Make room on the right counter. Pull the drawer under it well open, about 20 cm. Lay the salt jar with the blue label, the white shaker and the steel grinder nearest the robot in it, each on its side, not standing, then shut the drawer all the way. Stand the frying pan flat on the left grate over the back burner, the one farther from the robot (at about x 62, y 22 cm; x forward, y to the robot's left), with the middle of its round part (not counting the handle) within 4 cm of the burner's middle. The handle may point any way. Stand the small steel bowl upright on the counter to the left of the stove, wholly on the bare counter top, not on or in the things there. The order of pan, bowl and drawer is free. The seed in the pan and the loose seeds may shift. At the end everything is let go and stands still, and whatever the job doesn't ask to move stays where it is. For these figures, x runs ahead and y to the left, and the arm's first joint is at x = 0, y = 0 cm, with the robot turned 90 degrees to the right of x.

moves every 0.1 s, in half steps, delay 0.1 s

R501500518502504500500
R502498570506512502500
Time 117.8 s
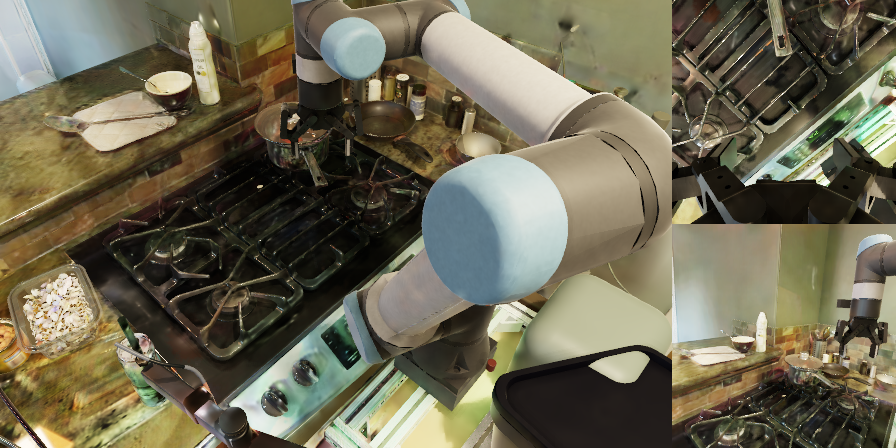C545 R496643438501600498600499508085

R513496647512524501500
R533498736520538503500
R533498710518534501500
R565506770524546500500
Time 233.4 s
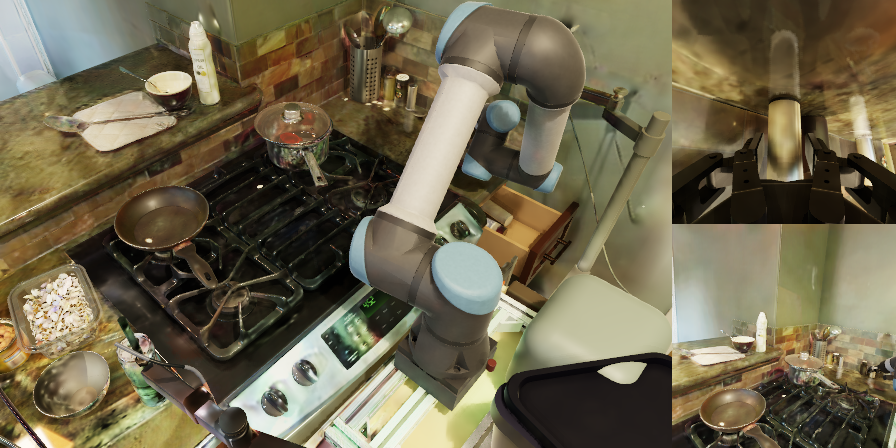C545 R598705568497557582400499496038

R498504504500500498477
hold
R498500502500500500485
R498500500500500500488
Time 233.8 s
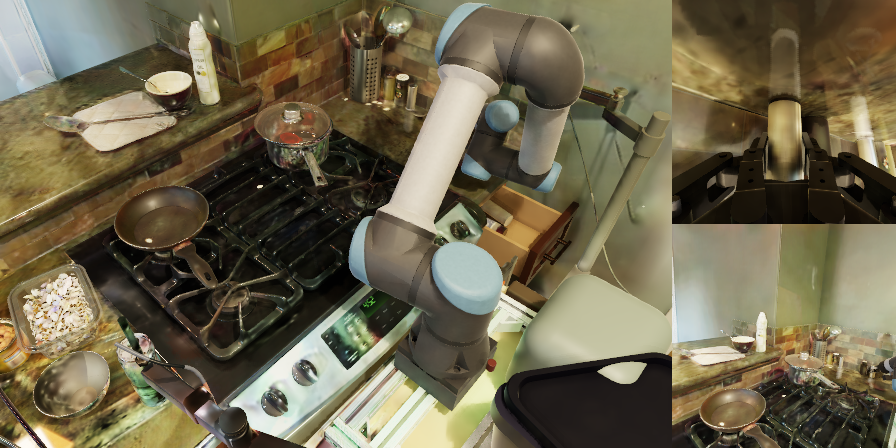C545 R598706569497557582400500496027

R500500500500500500488
R500500500500500500488
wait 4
R500490498500504500490
R500480498500508500490
R500470496500520500490
R500462496500532500490
R500458494500540500490
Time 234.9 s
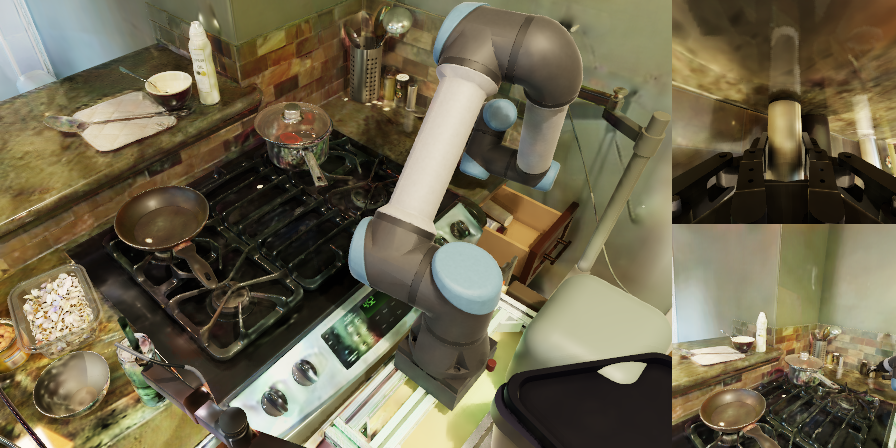C545 R598705569500558582400500500027

R499454492500546500490
R500462494502538500490
R500470496502526500490
R500478496502516500490
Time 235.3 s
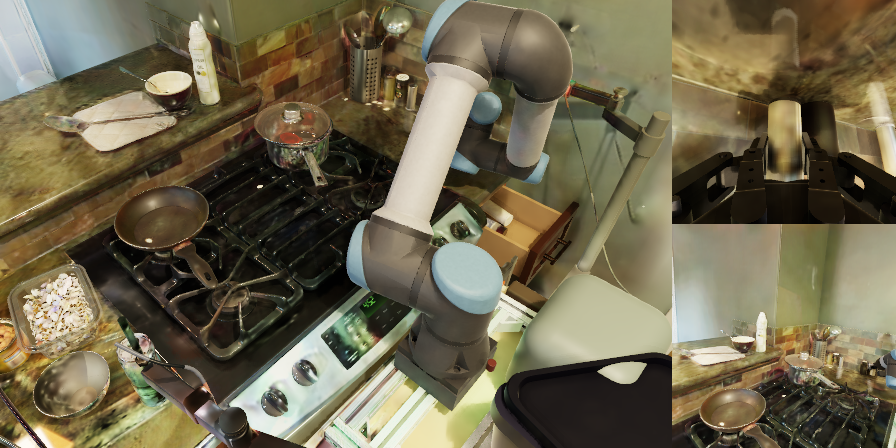C545 R598701569513558580401500517027

R500484498502508500490
R500488498
R500488498
R500490500
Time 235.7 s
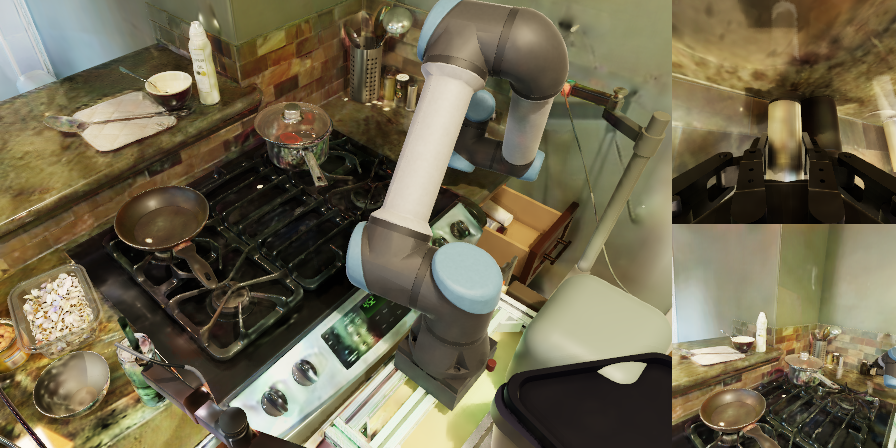C545 R598700568517558580402499522027

R500492500
R500496500
hold
hold
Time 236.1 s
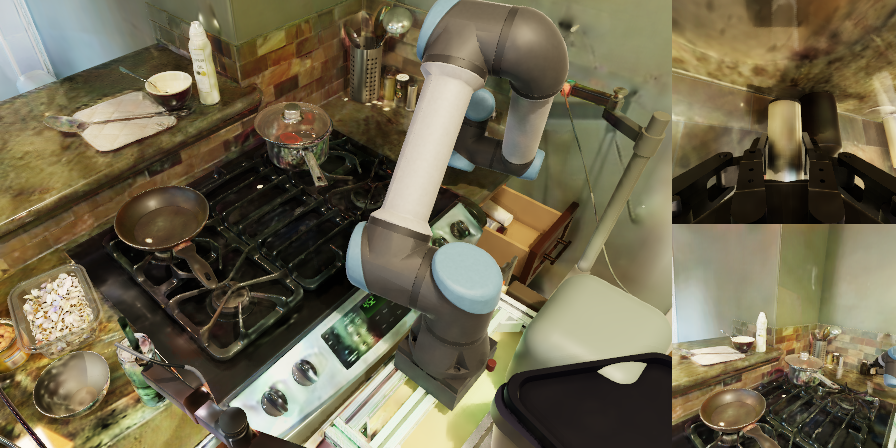C545 R598699568518557580402499522027

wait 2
R504502496498502502490
R517500485497508508490
R534496466491518519490
R556490440488532533490
R575486413483546545490
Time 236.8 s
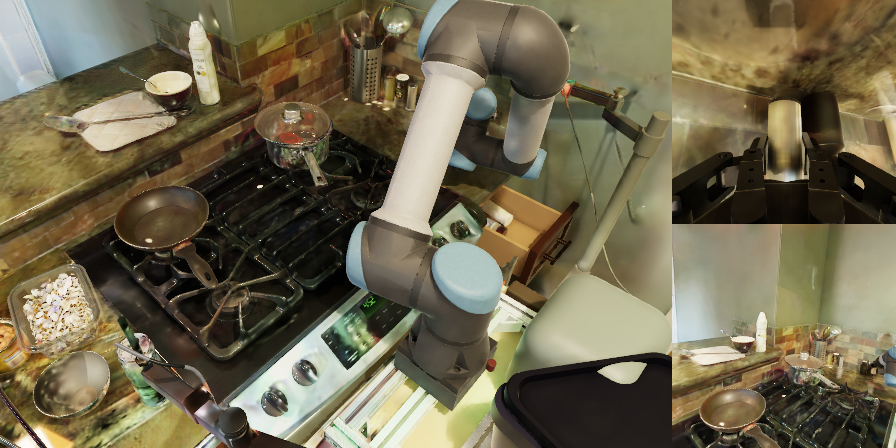C545 R599698567518559579403497525027

R589484384480560557490
R595484356476572566490
R593484328475582574490
R586486304473592578490
